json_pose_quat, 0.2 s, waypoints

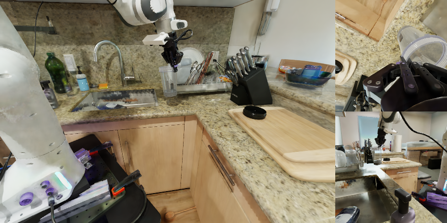R 567 29 382, 27 -2 -96, 5 100 -1, 8. Camera 42 -457 512, 62 64 -46, 71 -70 0
{"arm": {"position": [0.567, 0.029, 0.382], "rotation": [0.138, 0.023, 0.990, -0.009], "gripper": 0.008}}

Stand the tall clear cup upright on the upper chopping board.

{"arm": {"position": [0.568, 0.032, 0.392], "rotation": [0.135, 0.014, 0.991, -0.003], "gripper": 0.000}}
